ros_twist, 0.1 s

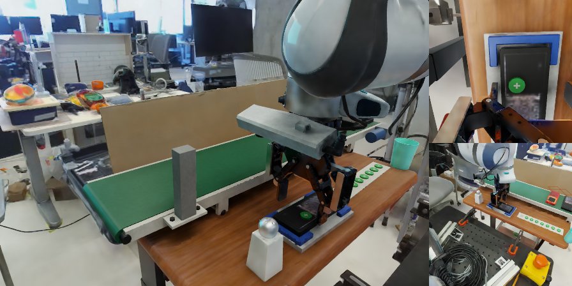R 485 71 23, 1 0 -100, 100 2 1, 76. Camera 251 422 295, 75 -55 -37, -59 -81 2

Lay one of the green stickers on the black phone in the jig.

twist: {linear: {x: -0.003, y: 0.002, z: 0.042}, angular: {x: 0.00, y: 0.00, z: 0.00}}
gripper: {position: 0.076}
